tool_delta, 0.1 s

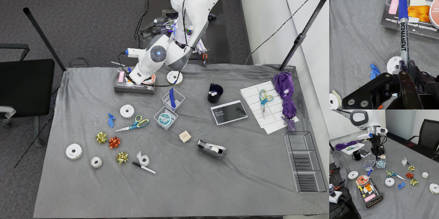R -150 1128 742, -38 90 22, 92 35 16, 10. Camera 1392, 0 89 45, 100 0 0

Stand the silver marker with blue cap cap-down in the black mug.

R518549449494487515490
